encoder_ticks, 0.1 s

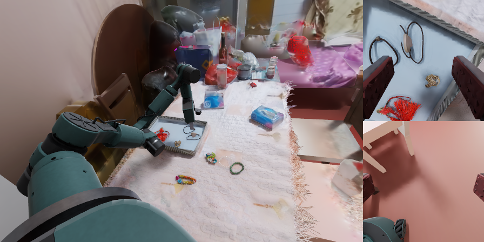R joints 68 -84 70 132 -19 -61 -157, 353 -413 39, 64 1 -77, -1 -100 -3, 86. L joints -135 -66 97 -88 -28 119 33, 580 579 119, 0 -1 -100, -64 -77 0, 48. Base. Head 52 42. Camera 189 40 668, 42 67 -62, 76 -62 -16
2824,1094,2840,3549,1826,1353,264,86,510,1299,3152,1045,1728,3400,2423,48,0,0,2048,2641,2531

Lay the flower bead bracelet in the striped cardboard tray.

2824,1094,2840,3549,1826,1353,264,86,506,1297,3158,1028,1725,3413,2425,65,0,0,2048,2640,2531
